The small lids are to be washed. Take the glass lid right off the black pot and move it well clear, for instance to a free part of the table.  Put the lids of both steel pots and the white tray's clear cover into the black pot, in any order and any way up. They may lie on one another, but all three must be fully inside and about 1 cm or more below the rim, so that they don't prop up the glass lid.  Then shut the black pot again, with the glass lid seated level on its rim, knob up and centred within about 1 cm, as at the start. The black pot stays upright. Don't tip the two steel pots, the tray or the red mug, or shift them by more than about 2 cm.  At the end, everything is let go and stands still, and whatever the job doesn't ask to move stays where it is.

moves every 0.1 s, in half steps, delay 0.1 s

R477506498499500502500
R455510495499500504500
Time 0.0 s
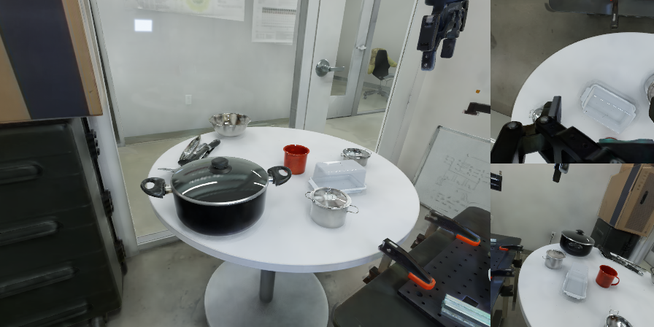C527 R602515397522597509423523441081e641436283

R427516494498500506500
R405520496497502507500
R397520499498502510500
R394520502498502510500
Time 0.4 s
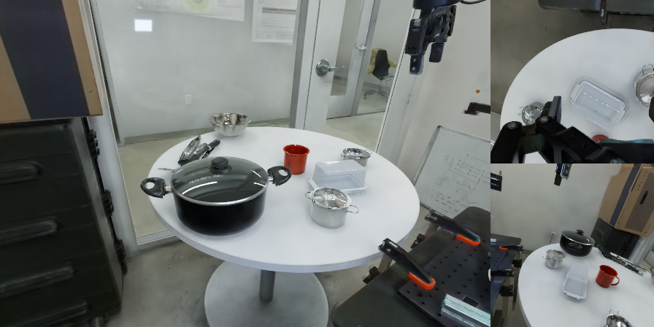C527 R594517395520598508423521440081e640435286

R393518504499502513500
R392516503501504513500
R419510505500504511500
R417510504500504511500
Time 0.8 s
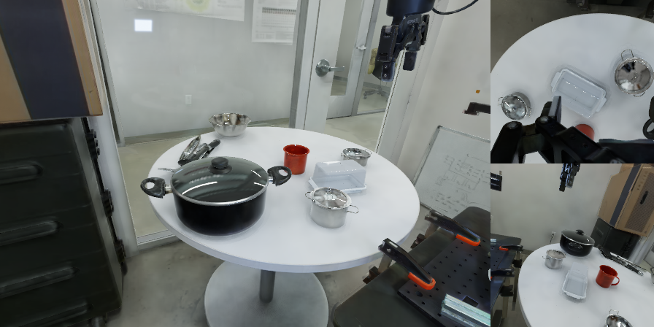C527 R580521394515598508422517439081e638432291

R411510504500504511500
R396512503501502513500
R418510503501502509500
R416512502500502511500
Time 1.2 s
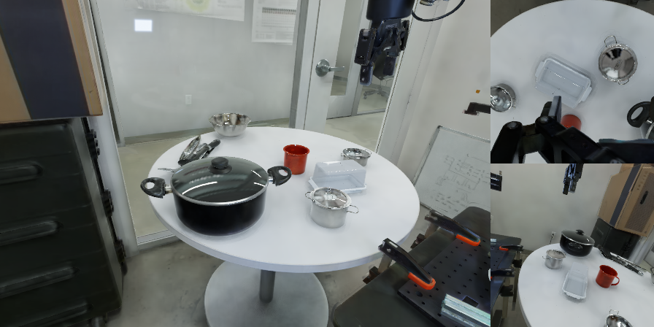C527 R569523393511599508422514439081e636430295

R411512502500504511500
R397514501501504513500
R418510503500504511500
R413512503500502511500
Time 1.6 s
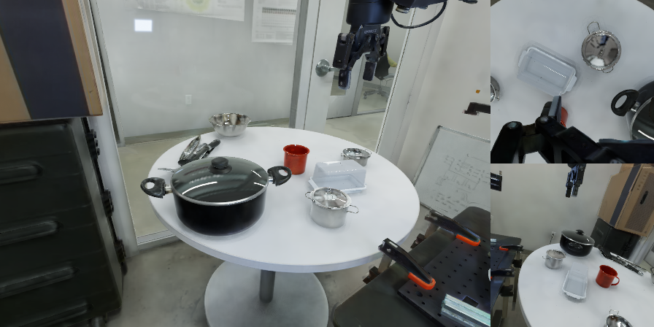C527 R558526392507599509421511439081e633428300

R409514503499502513500
R397516501501504513500
R416512500500504511500
R412514500500504511500
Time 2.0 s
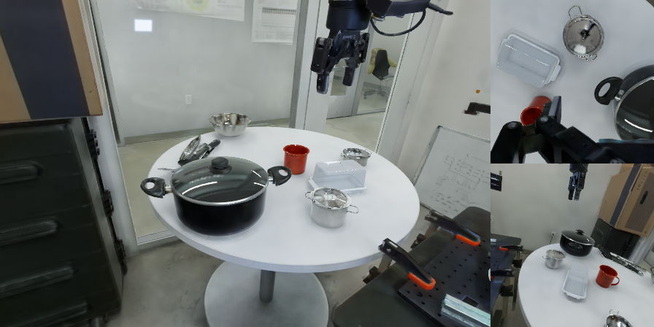C527 R547528392502600510421507439081e629427305

R408514501499504513500
R395516500501504515500
R416512500500502511500
R412516500500502511500
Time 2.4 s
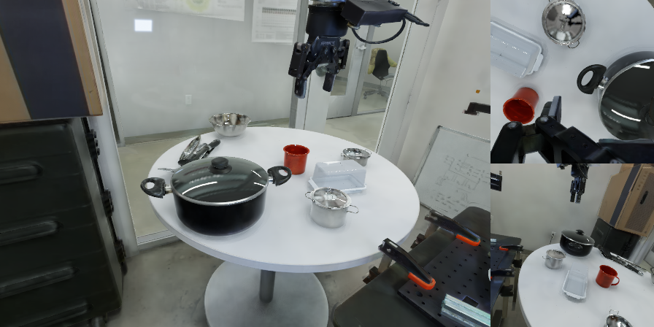C527 R536531391497599511421504439081e624426310

R408518501500502511500
R395520500500504511500
R416516500499504508500
R412518500500504506500
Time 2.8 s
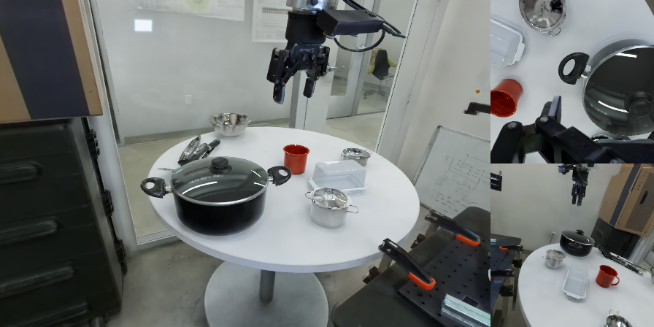C527 R525534390493599511421502439081e619425315

R409520503
R398522504
R418518507
R415522508
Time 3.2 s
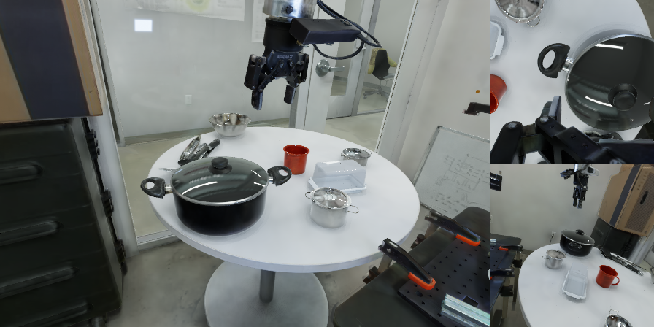C527 R515537389492599511420500440081e613425321

R419524510
R419524510
R424522507
R437518508
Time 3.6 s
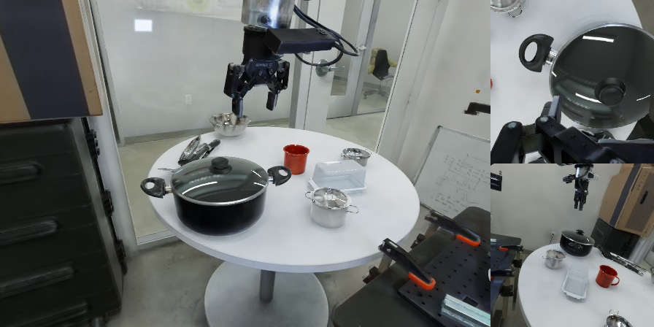C527 R505540388492599511420500440081e606427328

R447516510
R457514511
R462514511
R467512509
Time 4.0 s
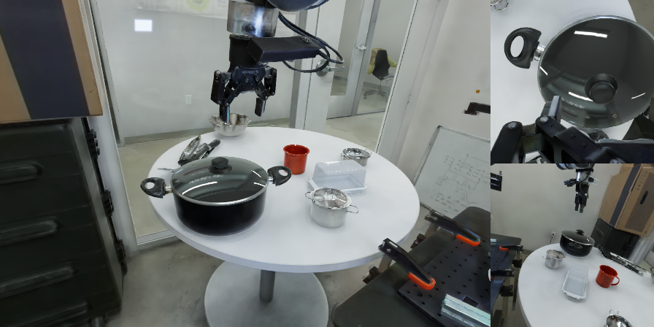C527 R500543388492599510420500440081e602428332

R467510509
R469510507
R469510507
R473508509
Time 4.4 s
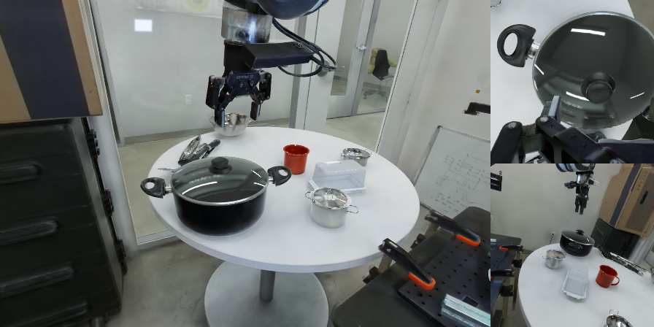C527 R497546389492599510420500440081e600429335

R476504508
R480500507
R482496508
R484494507
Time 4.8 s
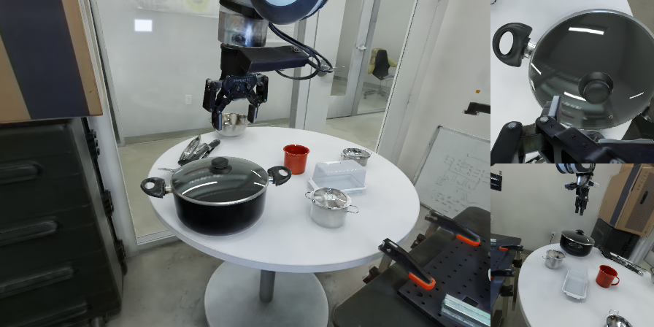C527 R496547389492599510420500440081e598430336

R486494508
R487496506
R492498503
R496500500
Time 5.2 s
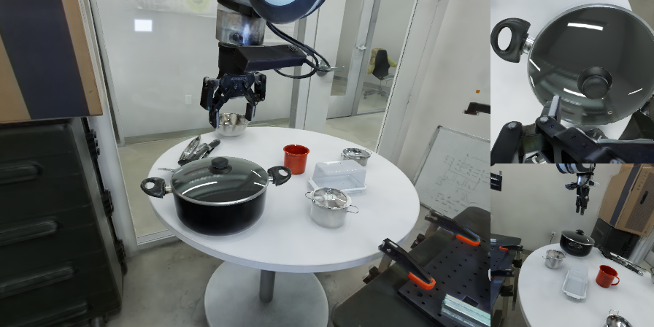C527 R495546390491599511420500441081e598430336

hold
hold
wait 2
R495520509
R485542518
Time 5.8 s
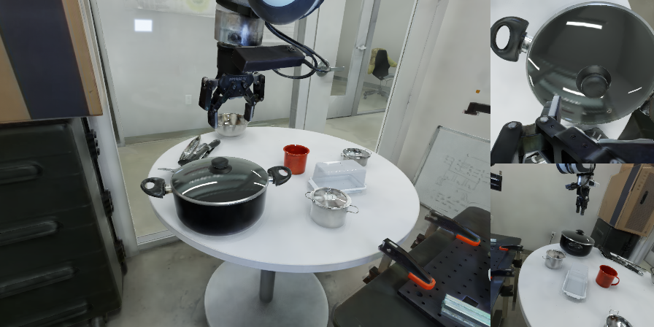C527 R494546390491599511420500441081e597431337

R477566527
R469584535
R470582538
R470586538
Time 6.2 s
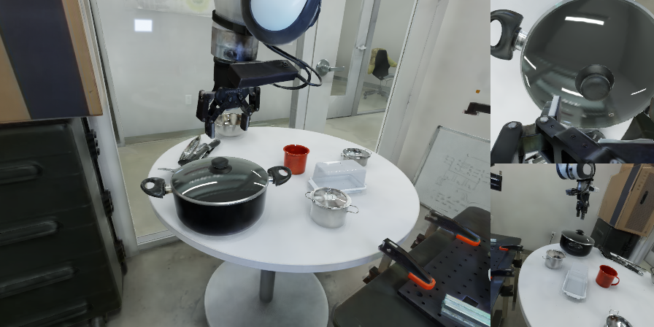C527 R491554392491599512420500440081e593433342

R471586536
R477578527
R482570519
R489556513
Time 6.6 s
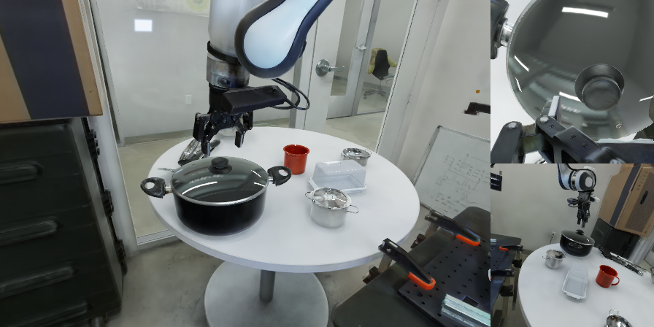C527 R488567396491599511420499440081e586439350

R495544509
R497526507
R499512508
R501502509
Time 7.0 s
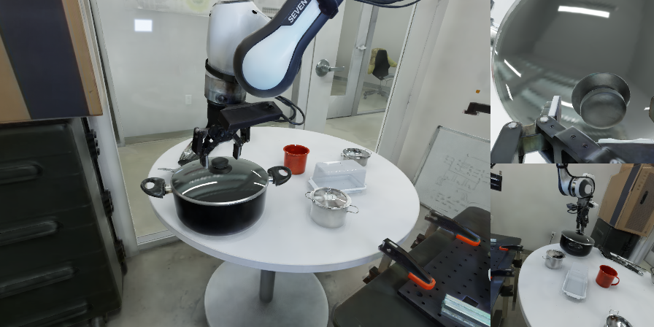C527 R487574396491599510420499440081e583443353

R501498509
R503498510504500501460
R503498508504500501460
R503498503502500501460
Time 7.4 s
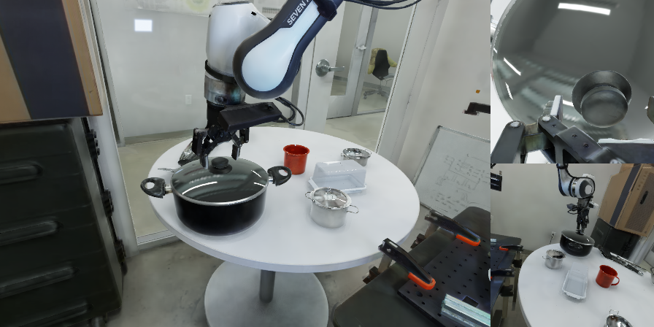C527 R487574397491599511420499440074e582443353

R504500500500500500460
R505498498500500500460
R505498498500500500460
R505498498500500500460
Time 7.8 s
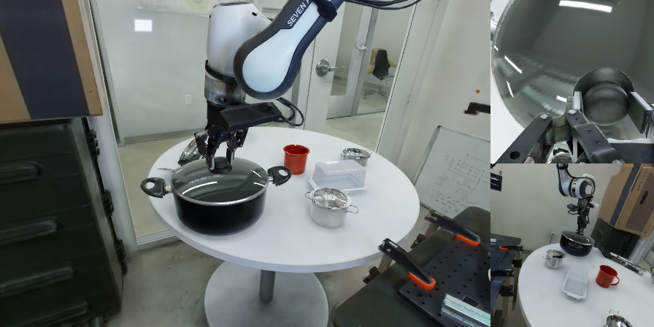C527 R487574398491599512420499440045e582443353

R505498498500500500460
R505498498500500500460
R505498498
R505498498
R505498498
R505498498
R503480497
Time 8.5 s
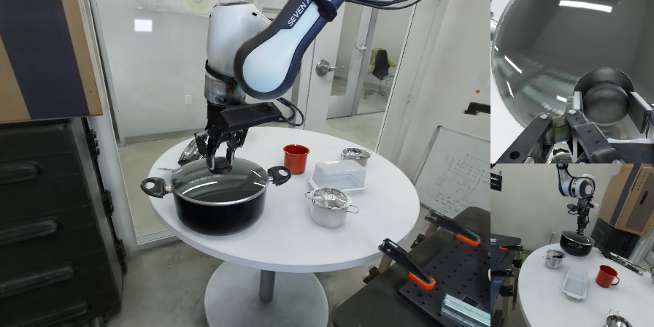C527 R487574398490599512420499440045e582443353

R503460497
R503434499
R500410500
R500418500
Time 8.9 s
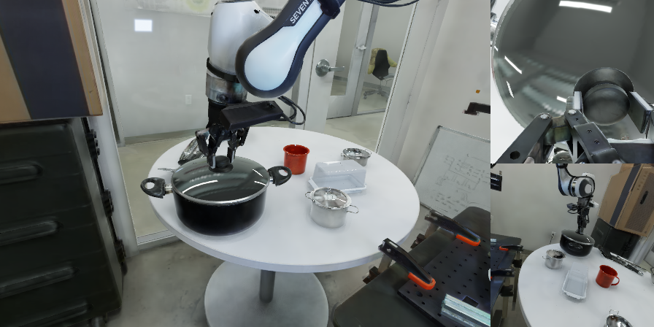C527 R487572398490599512419499441045e583442352

R501434498
R501456496
R502474494497496497490
R501480496497496497490
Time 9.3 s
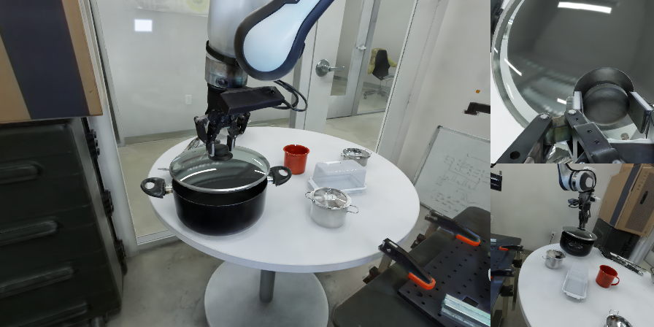C527 R487565398490599514419500442045e586439349

R498480499
R497482503
R496486505
R494492504
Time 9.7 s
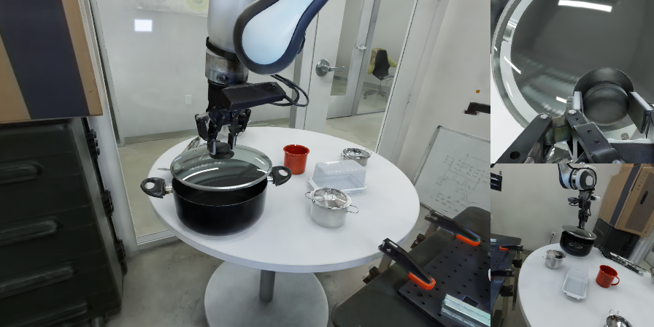C527 R488563397491599512420500441045e587438348

R494498504
R495502502
R495504502
R496506500
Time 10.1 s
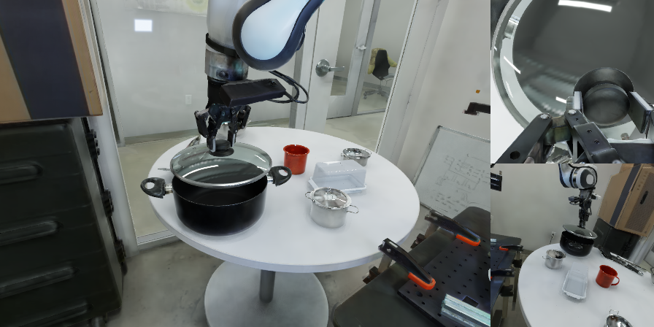C527 R488562397491599512420500440045e587438348

R496506500
R496506500
R496506500
R496506500
R496504500
R497502501
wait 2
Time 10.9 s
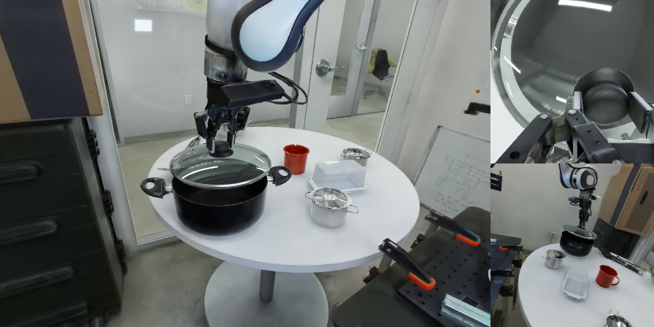C527 R487563398491599512420500441045e587438349

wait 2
R506500524
R512500547
R521500574
R527502596500502500490
R531504604
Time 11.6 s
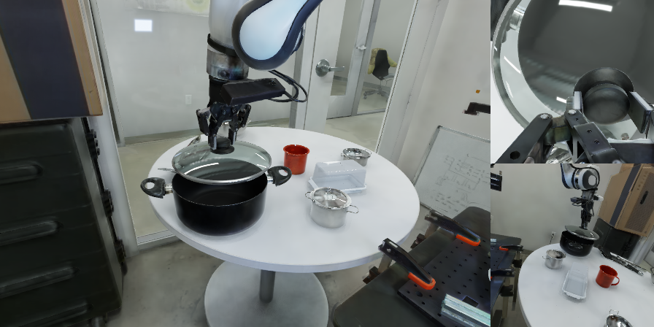C527 R488562403491599513419500441045e587439350

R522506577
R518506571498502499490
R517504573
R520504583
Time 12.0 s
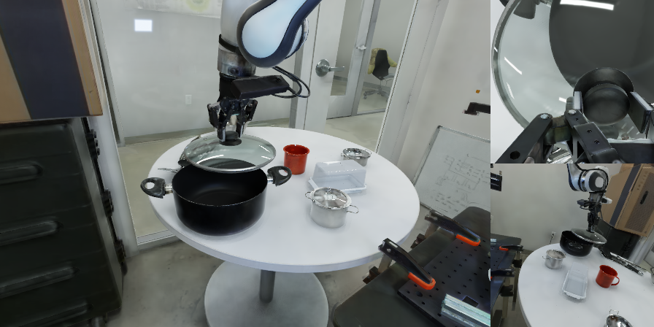C527 R492563416491599513418500442045e588441355

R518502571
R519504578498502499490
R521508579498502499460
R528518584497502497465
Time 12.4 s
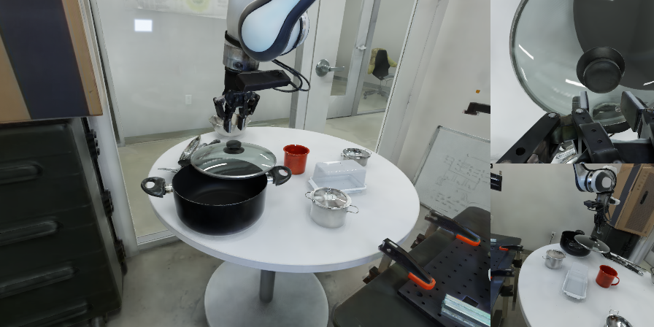C527 R494560428490599514418500443030e588443358

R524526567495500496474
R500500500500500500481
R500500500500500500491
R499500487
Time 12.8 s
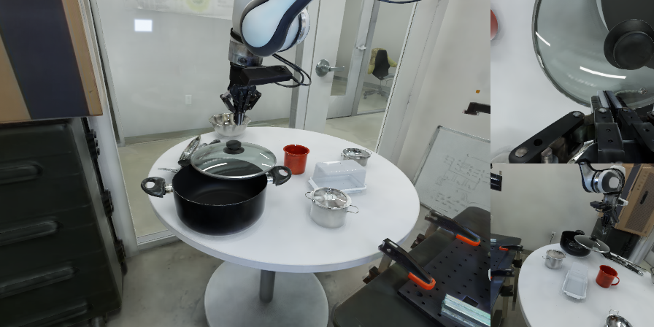C527 R496559437490598515417500444000e589444361

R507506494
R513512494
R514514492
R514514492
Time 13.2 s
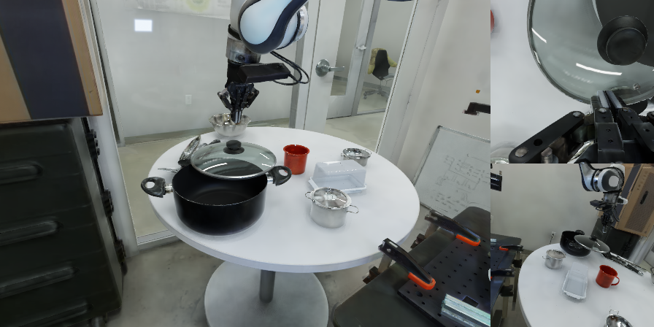C527 R495557436489598515418500443000e589444361

R514514492499502497540
R514514492499502497540
R514514492499502497540
R509510493498502499540
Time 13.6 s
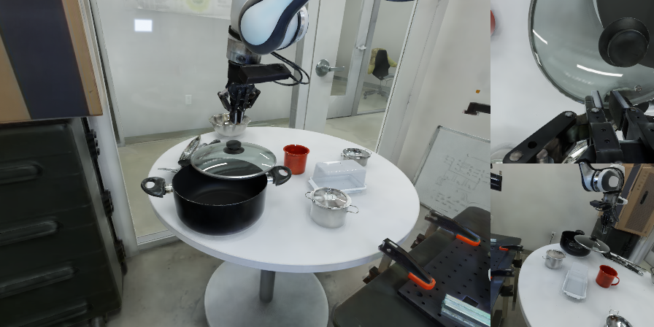C527 R496558436490598515418500443016e589444361

R504506495500502500540
R501500498500500500540
R498498499500500500540
R498496499502500501535
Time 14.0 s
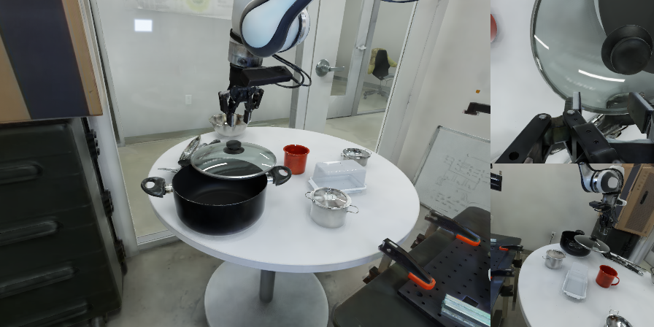C527 R497560435490599514417500444051e589444361

R497496501502500501526
R499496502502500501517
R499496502502500501508
hold
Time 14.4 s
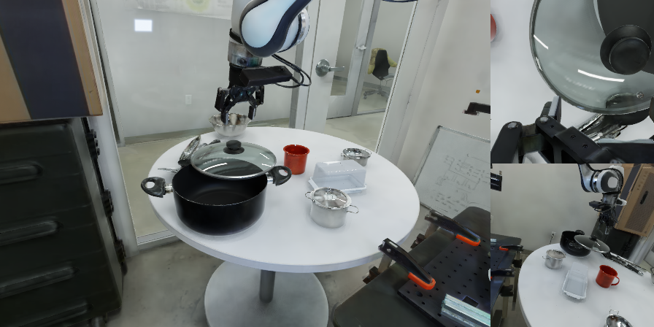C527 R497559435490599514418500443081e588444360

hold
hold
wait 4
R497514480500500500500
R496526460
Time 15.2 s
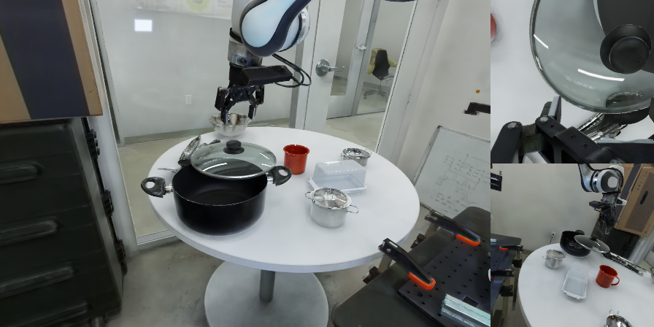C527 R497559435490598514417500444081e588444360

R495544440496500499500
R495556429495500496500
R497558447
R499558470
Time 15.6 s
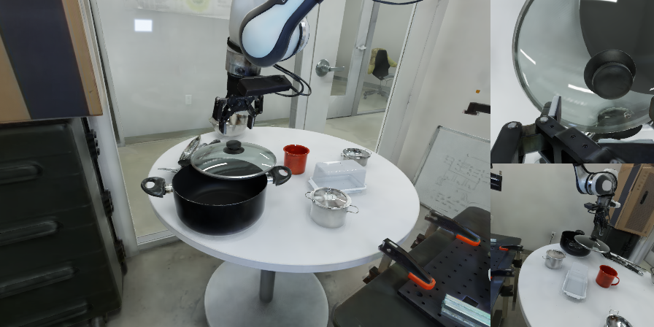C527 R496565426491599512417499444081e587444359

R498554493
R498552506
R494540510
R492528510
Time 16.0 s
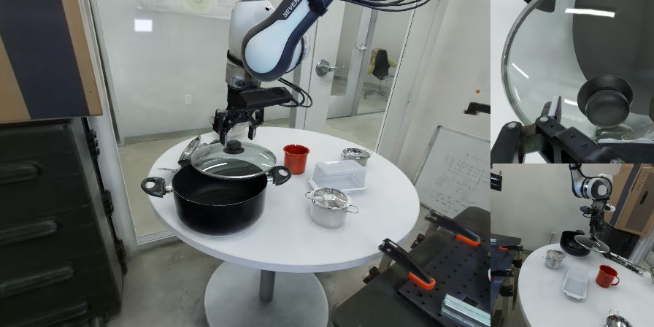C527 R497571423492599512417500444081e586445359

R489518506
R489512506
R489510506500498500460
R490510509500498500460
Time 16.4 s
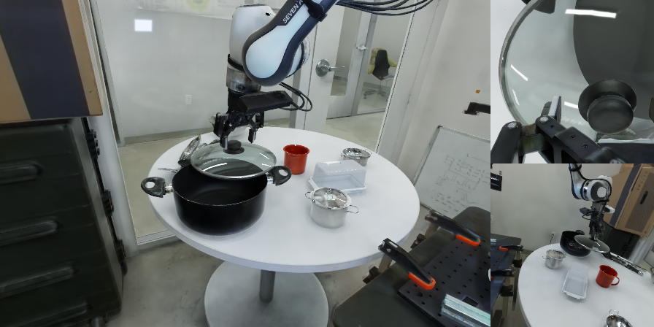C527 R497573423492599512417500444080e585445360

R490510509500500500460
R490508509500500500460
R491504507500500500460
R493502506500500500460
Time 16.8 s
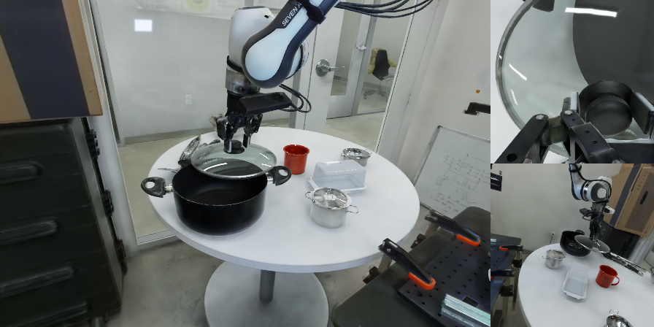C527 R496574423492599512417500444047e585446361

R499502504500500500460
R499502502498500499460
R500502500498500499460
hold
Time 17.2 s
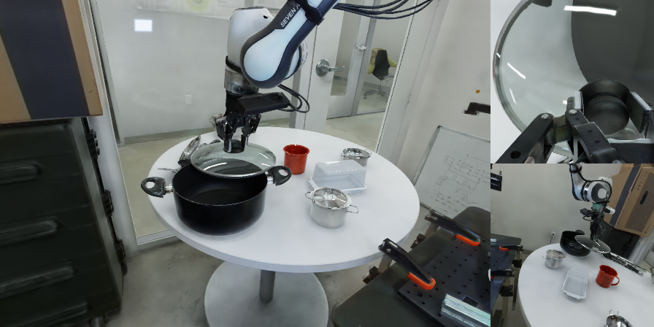C527 R495574424492599512417500444043e584447361

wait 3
R503482499
R503462499
R503436499
R503412499
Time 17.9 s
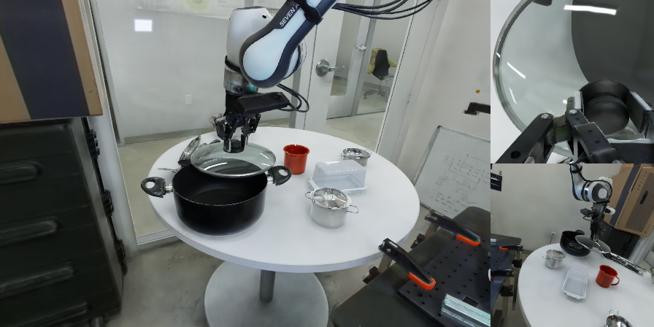C527 R495574424492599512417500444043e584447361

R501414496
R502424494
R506440490
R507454488
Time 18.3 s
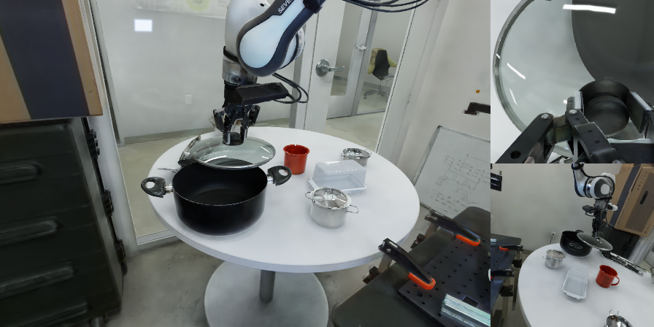C527 R495569425493599512416500445043e586445360

R506460490
R506460490
R506462490
R507468492
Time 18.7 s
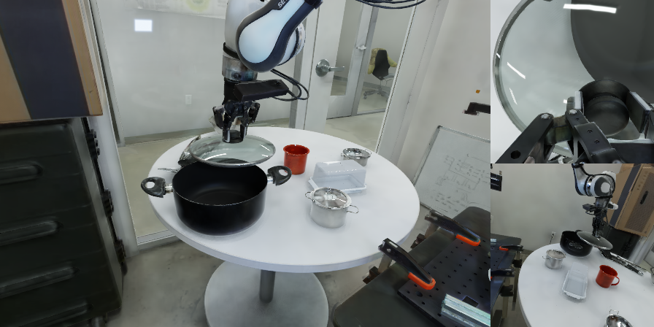C527 R495566425492599511417500444043e586444359

R509482493
R508494495
R506504496
R503508499
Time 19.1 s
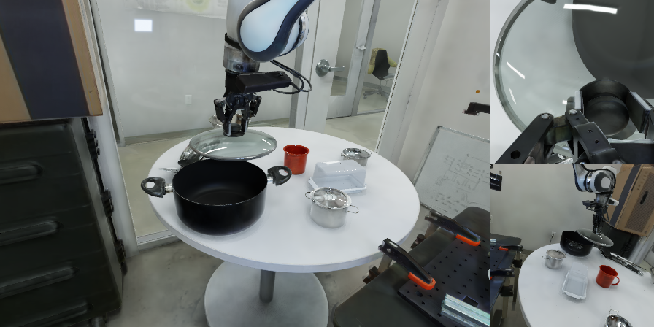C527 R496562424492599511417500444043e588442357

R497506501
R494504504
R492502505
R492502505
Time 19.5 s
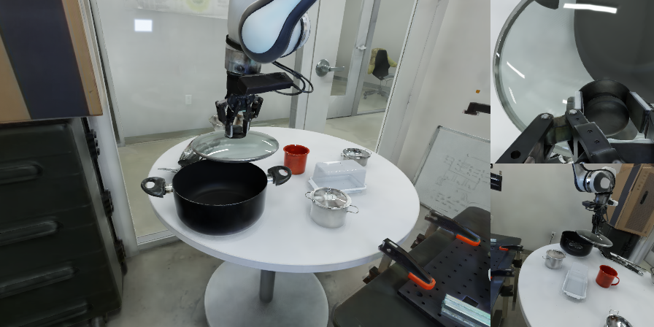C527 R497563423493599511417500444043e588442357

R492502505
R492502505
R492502505
R492502505
R493502506
R494502504
R494502504
R497502503
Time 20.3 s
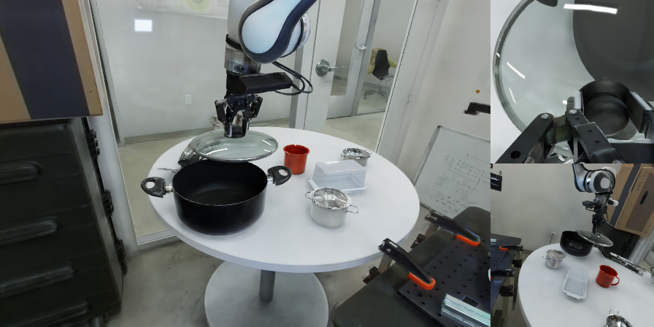C527 R496563424492599511417500444043e588442357

R497502503
hold
hold
hold
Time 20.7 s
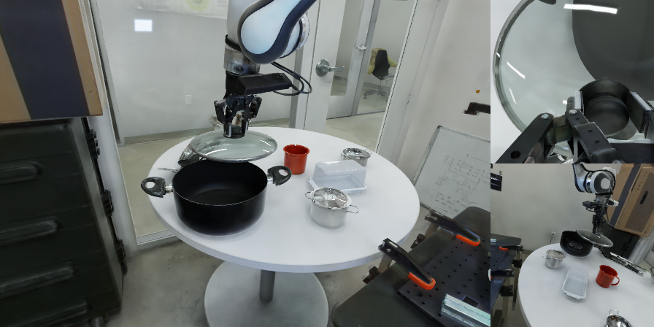C527 R496563424492599511417499444043e588442358

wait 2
R507492520
R513484544501502498490
R521476568
R527472585501502498490
R531472591
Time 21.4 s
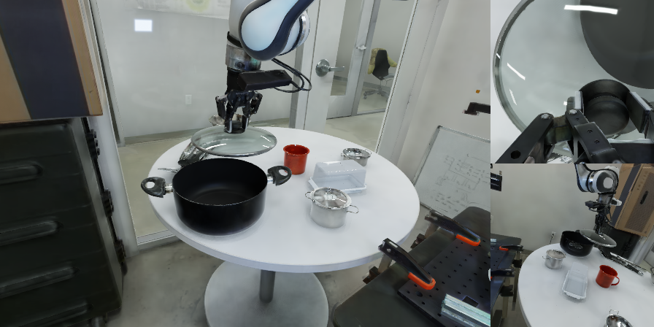C527 R496561430491599513417499445043e588443359

R531472591498504495490
R530472589498504495490
R526472587495502496490
R519480561
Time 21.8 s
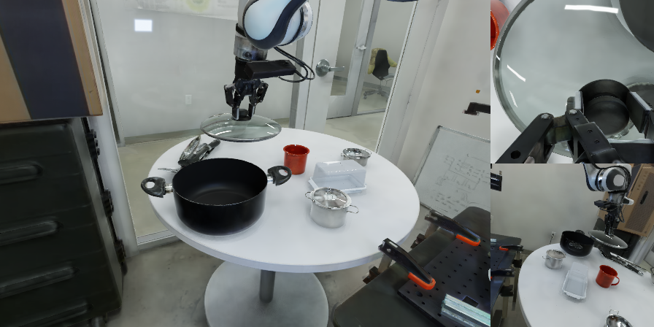C527 R501556444491599514416500447043e590445363

R519482563495500496490
R520482565
R522478577497502497490
R518482560
